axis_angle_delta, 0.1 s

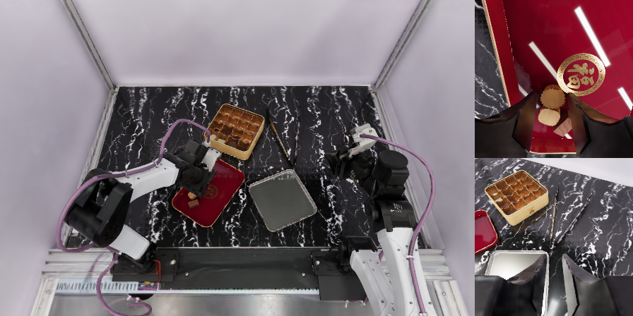R 248 -238 247, 88 41 -25, 43 -90 0, 22. L 245 162 24, 32 -21 -92, -55 -84 0, 39. Camera -186 22 938, 52 0 -86, 1 -100 0

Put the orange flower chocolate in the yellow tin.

right position: 0.0 0.0 0.0; rotation: 0.09 -0.15 0.98 0.1; gripper: 2.2
left position: 0.0 0.0 0.0; rotation: -0.94 -0.17 -0.31 0.1; gripper: 3.2
